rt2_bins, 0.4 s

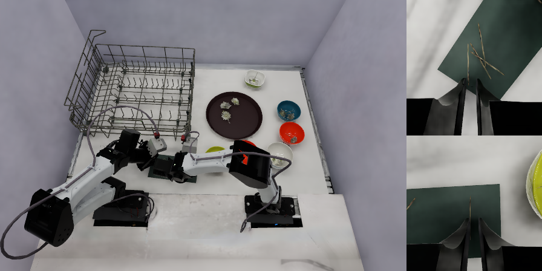R 148 31 33, 65 -11 -75, -13 -99 4, 13. L 159 182 40, 32 -57 -76, -86 -50 1, 13. Camera -199 -21 976, 47 0 -88, 4 -100 2

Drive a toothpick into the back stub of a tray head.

0 153 100 159 126 143 151 218 128 128 128 128 128 128 218
